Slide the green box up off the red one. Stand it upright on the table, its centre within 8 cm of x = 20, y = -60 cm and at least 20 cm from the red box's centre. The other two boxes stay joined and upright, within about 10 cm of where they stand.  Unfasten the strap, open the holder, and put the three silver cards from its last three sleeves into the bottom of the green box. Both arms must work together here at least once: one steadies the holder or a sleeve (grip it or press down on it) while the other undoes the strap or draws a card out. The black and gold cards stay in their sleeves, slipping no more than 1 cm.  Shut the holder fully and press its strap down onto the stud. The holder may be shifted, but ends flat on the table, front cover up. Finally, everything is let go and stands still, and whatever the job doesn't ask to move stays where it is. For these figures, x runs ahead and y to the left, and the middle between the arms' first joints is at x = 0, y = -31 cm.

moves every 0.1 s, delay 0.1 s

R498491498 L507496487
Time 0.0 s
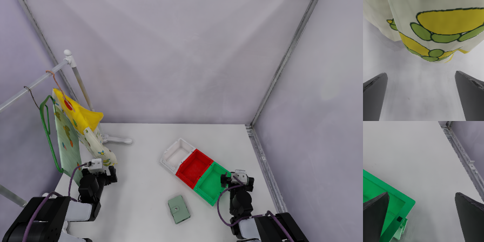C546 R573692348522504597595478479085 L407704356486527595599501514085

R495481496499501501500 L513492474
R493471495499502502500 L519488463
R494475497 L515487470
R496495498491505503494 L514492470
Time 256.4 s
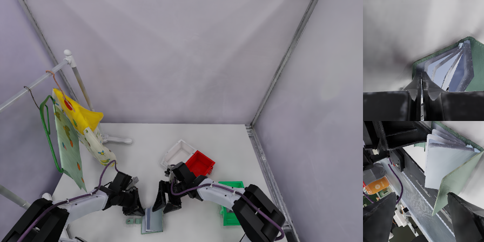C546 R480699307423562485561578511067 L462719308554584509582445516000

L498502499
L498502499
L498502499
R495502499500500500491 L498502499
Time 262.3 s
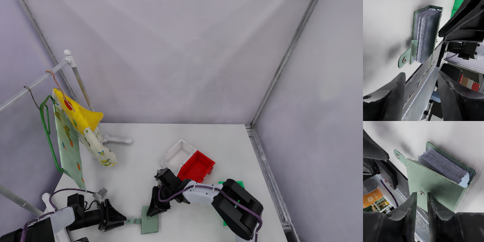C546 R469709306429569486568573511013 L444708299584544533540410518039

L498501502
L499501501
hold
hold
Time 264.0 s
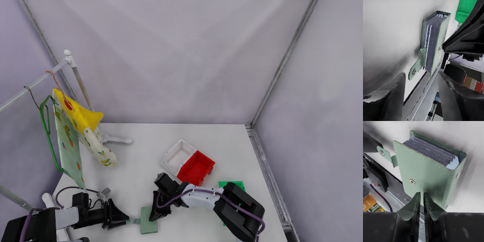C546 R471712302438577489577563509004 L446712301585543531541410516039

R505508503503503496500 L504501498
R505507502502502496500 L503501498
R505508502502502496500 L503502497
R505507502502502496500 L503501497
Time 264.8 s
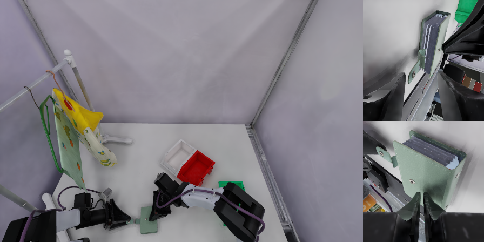C546 R471712302438578489577563508004 L447713301584543532540410516039

R505507502502502497500
R505507502502502497500
R505507502502502497500 L506497499500503500500
R505507502502502497500 L511495500500505500500
R505507502502502497500 L514489501500506500506
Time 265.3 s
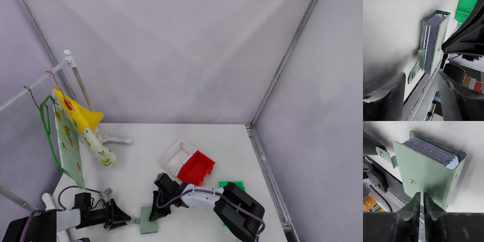C546 R471712302438578490577563508004 L448712300586543529540410515039

R505507502502502497500 L513485503500504500506
R505507502502502497500 L513482505499503501509
R505507502502502497500 L514480507499502501505
R505507502502502497500 L517482509498502501500
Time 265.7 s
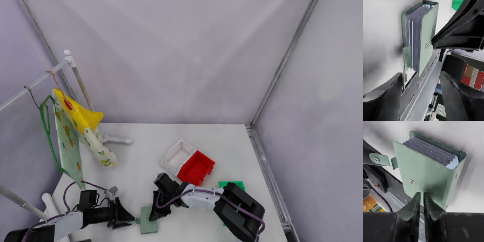C546 R471712302438578490577563508004 L454708298588541522540409510049

R505507502502502497500 L518483512498502502500
R505507502502501497500 L520487515499502503500
R505507502502501497500 L520491518501501504500
R505507502502501497500 L519496521503499504500
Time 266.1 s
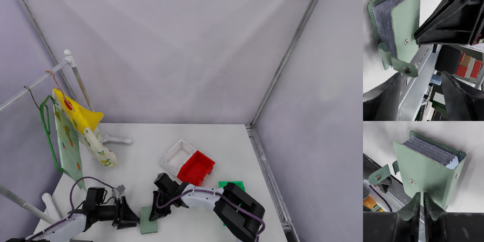C546 R471712302438578490577563508004 L462703296591540512539409510049

R505507502502501497500 L517499523503497504500
R505507502502501497500 L511500523504495504500
R505507502502501497500 L509501524505495504500
R505507502501501497500 L508502524506495504500
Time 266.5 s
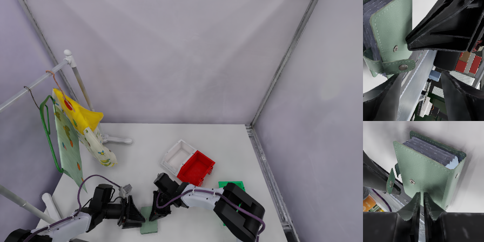C546 R471712302438578490577563508004 L466704296591541508540409513049

R505507502501501497500 L508503523507495504500
R505506502501501497500 L507505523508494504500
R505506502501501497500 L505506524509494504500
R505507501501501497500 L503506523509494504500
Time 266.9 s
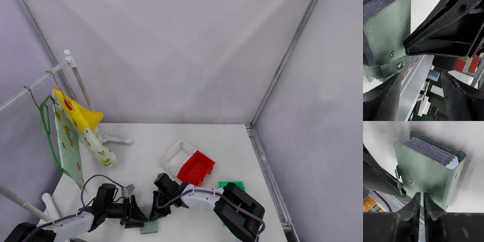C546 R471712302438578490577563508004 L468704297591541507540409513049

R505507501501501497500 L501509522509494504500
R505507502501501497500 L499510520508494504500
R505506502501501497500 L499510516506494504500
R505507501501501497500 L498508513504495504500
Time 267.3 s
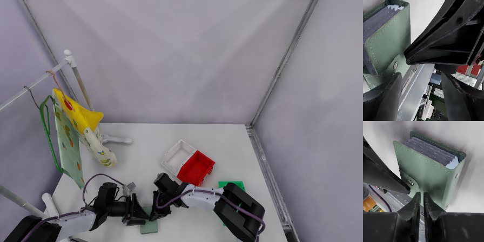C546 R471712302438578490577563508004 L468705299591541510540409510049

R505507501501501497500 L498506512504495504500
R505507502501501497500 L498506512504495504500
R505507502501501497500 L498506512504495504500
R505507502501501497500 L498506511504495504500
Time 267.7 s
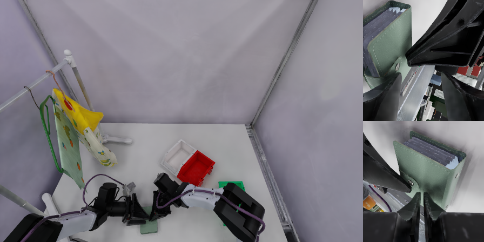C546 R471712302438578490577563508004 L468705300591541511540409509049

R505507501501501497500 L498506509503496504500
R505506502501501497500 L498506508502497503500
R505507501501501497500 L498505506501497503500
R505507502501501497500 L498505505501498503500
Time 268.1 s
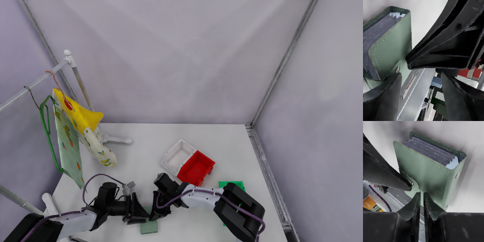C546 R471712302438578490577563508004 L469705301591541512540409509049

R505506502501501497500 L498505505501498503500
R505506502501501497500 L498505505501498503500
R505506501501501497500 L496509503500497505500
R505506502501501497500 L494512502500497506500
R505507502501501497500 L493515501499496508500
R505506501501501497500 L491519500498496509500
R505507501501501497500 L490522498497495511500
R505507502501501497500 L488526497496495513500
R505506502501501497500 L487529495495494514500
R505507501501501497500 L485532495494494516500
R505507502501501497500 L484535494494493517500
R505507502501501497500 L482539493493493519500
R505507501501501497500 L481541492492492520500
R505507501501501497500 L480544491491492521500
R505506502501501497500 L479545490491492522500
R505506502501501497500 L478547490491491523500
R505507502501501497500 L476548489491491524500
R505507501501501497500 L476550489490490524500
R505506502501501497500 L476550489490490524500
R505506502501501497500 L476550489490491524500
R505506502501501497500 L476550489491491524500
R505506501501501497500 L476549489491491524500
R505507501501501497500 L476549489491491524500
R505507502501501497500 L476549489491491524500
R505507502501501497500 L476549489491491524500
R505507502501501497500 L476549488491491524500
R505507502501501497500 L479538491492492522500
R505506501501501497500 L481526493494493519500
R504495502501501497505 L484515495495494517500
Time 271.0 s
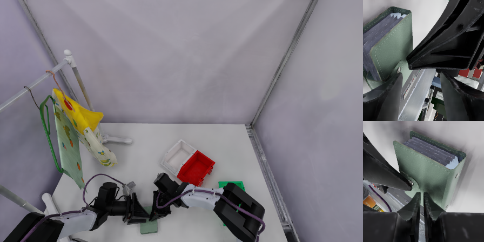C546 R471712302438578490577563508004 L468706301590542512541409509047

R504484502501501497505 L487505496496495514500
R506473502501501497507 L492494497496498509500
R508463502500501498505 L497483498497500503500
R520449504501500498518 L497473499498501502500
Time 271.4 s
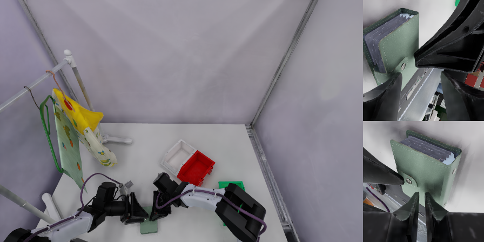C546 R473710302443582492581558508011 L466706301584551517550414511049

R531440506501500497515 L496463499499502501500
R538442506501499496525 L490462499498501505500
R539452507501499495515 L485468496495499508500
R535465504499499495511 L483478491492498510500
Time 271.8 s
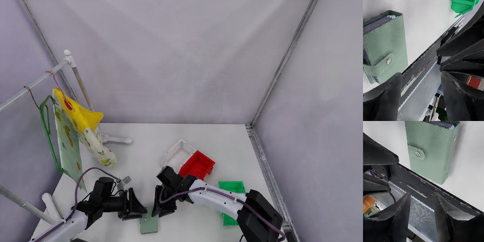C546 R480694304445583495583555509039 L464696304581555521554416508049

R530475500498498495500 L484485487491498509500
R522481499498498497500 L489489487492500506500
R513483501 L489487490494499505500
R505484502500498503500 L490484493495499504500
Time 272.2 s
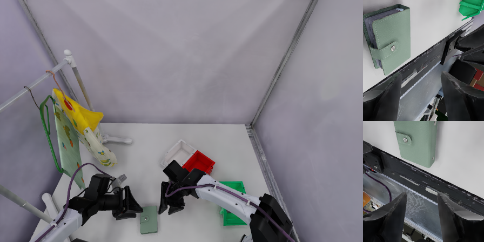C546 R488691303452587493587549509040 L460694303574564519562423515049

R501485503501499504500 L490481495497499504500
R500485505501499505500 L492480495497499503500
R499485505501500505500 L493482494497500502500
R498486504501500505500 L493484494497500502500
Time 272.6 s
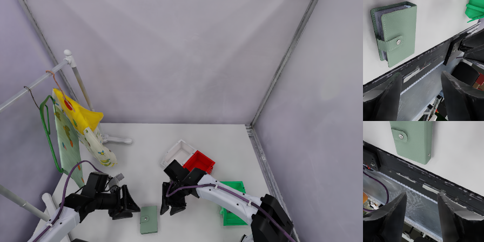C546 R489690303452587493587549509040 L457691303569569519567428518049

R497489501500499504500 L493483494497500502500
R498494498499499503500 L495483495498500502500
R499499498 L497485495
L499487495
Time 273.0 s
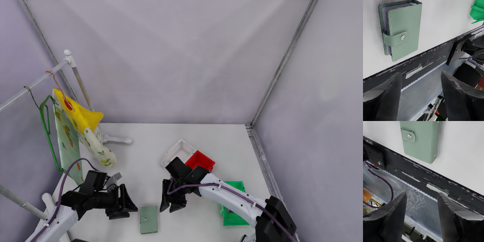C546 R488687304448585493585552510040 L455690302565573519571432520049

R500502499 L501488495499501497500
R500502499 L502488496499501496500
R500503500 L502487497500501496500
R501503500 L503487498500501496500
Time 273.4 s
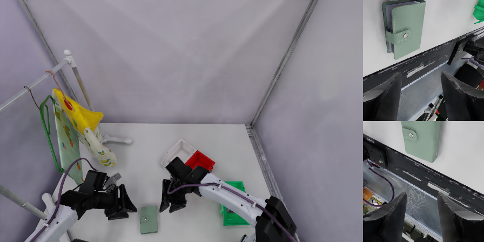C546 R488687304448585493585552510040 L454690302564574518571433521049

R501502500 L503487498500501496500
R501503500 L504490497500501496500
R501502500 L503494497499501496500
R500502500 L503497497499501497500
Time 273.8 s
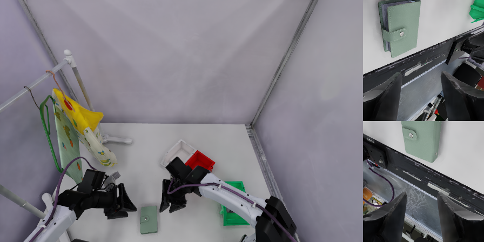C546 R488687304448585493585552510040 L454687302566573519570431520049

R501502500 L502499498
R501502500
R500502500
R500502500
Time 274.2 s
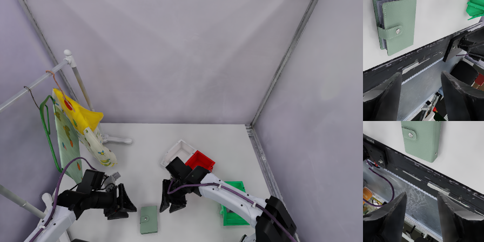C546 R488687304448585492585552510040 L455686301568572518569430520049

hold
hold
hold
hold
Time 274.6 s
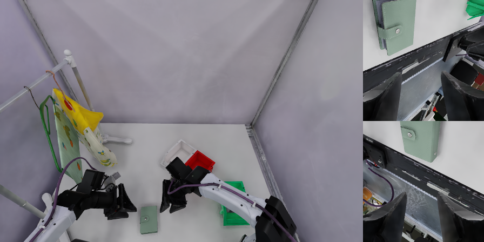C546 R488687304449585492585552510040 L455686301568571518569430520049

hold
hold
hold
hold
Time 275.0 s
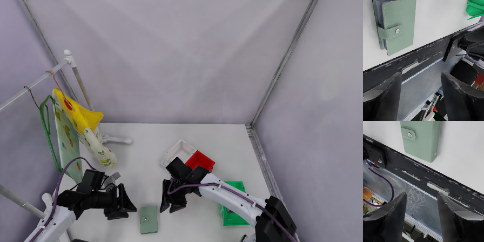C546 R488687304448585492585552510040 L455686301568571518569430520049

hold
hold
hold
hold
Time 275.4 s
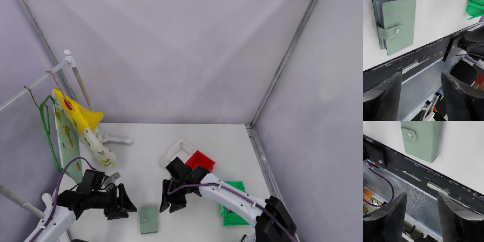C546 R488687304448585493585552510040 L455686301568571518569430520049

done
